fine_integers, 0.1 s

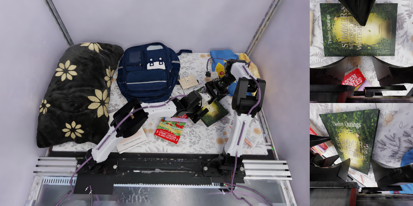R 374 -305 32, -8 43 -90, 49 -77 -41, 73. L 303 -194 19, 39 -59 -71, -84 -55 0, 84. Camera -186 4 946, 51 2 -86, 2 -100 -2
37421,-30459,3174,-25979,-7018,-533,7310,30349,-19449,1851,22921,-12401,9511,8416

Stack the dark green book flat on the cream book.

36484,-29450,3921,-25368,-6609,-108,7356,31575,-21141,2082,21763,-11510,11214,8437
